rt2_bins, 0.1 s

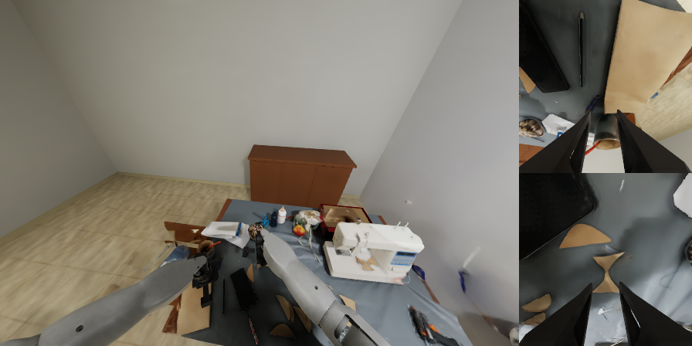R 545 31 59, 1 0 -100, 100 0 1, 41. L 441 281 107, 17 6 -98, -34 94 0, 40. Base. Camera 152 57 882, 83 -1 -55, 0 -100 1

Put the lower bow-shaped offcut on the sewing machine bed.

0 128 125 123 127 128 127 137 128 128 128 128 128 128 142 128 128 128
